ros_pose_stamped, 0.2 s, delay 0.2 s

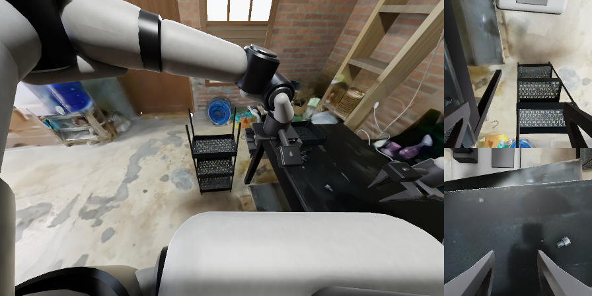R 240 -411 951, -2 35 -94, 100 5 0, 39. L 329 -75 1023, 0 0 -100, -7 100 0, 89. Base. Camera 64 61 1326, 69 -1 -73, 0 -100 2
right_pose: {position: {x: 0.2403, y: -0.4109, z: 0.9510}, orientation: {x: -0.680, y: -0.712, z: -0.121, w: 0.129}}
right_gripper: {position: 0.0395}
left_pose: {position: {x: 0.3291, y: -0.0746, z: 1.0230}, orientation: {x: 0.036, y: -0.999, z: 0.000, w: 0.000}}
left_gripper: {position: 0.0891}
base: {forward: 0.0000, left: 0.0000, turn_left: 0.000}

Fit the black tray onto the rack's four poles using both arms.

right_pose: {position: {x: 0.2403, y: -0.4108, z: 0.9509}, orientation: {x: -0.680, y: -0.711, z: -0.121, w: 0.130}}
right_gripper: {position: 0.0405}
left_pose: {position: {x: 0.3292, y: -0.0746, z: 1.0230}, orientation: {x: 0.035, y: -0.999, z: 0.000, w: -0.001}}
base: {forward: 0.0204, left: -0.0006, turn_left: 0.002}
